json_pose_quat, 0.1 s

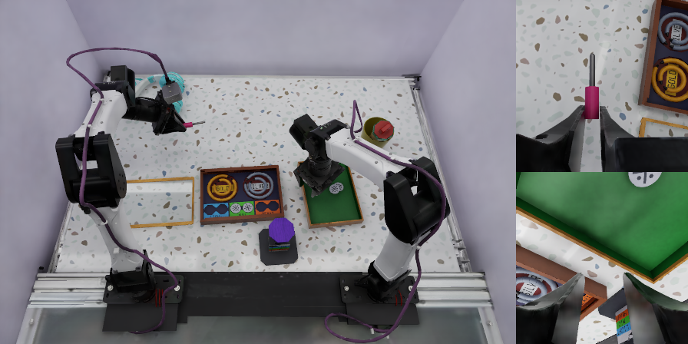R 265 -134 73, 10 -14 -99, -75 -66 1, 44. L 429 227 145, 23 -83 -51, -96 -27 2, 14. Camera -170 24 964, 48 -1 -88, 0 -100 1
{"right": {"position": [0.265, -0.134, 0.073], "rotation": [0.042, 0.909, -0.408, 0.075], "gripper": 0.044}, "left": {"position": [0.429, 0.227, 0.145], "rotation": [0.304, 0.697, -0.520, 0.389], "gripper": 0.014}}

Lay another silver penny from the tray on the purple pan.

{"right": {"position": [0.283, -0.163, 0.068], "rotation": [0.050, 0.901, -0.417, 0.112]}, "left": {"rotation": [0.304, 0.696, -0.520, 0.390], "gripper": 0.000}}
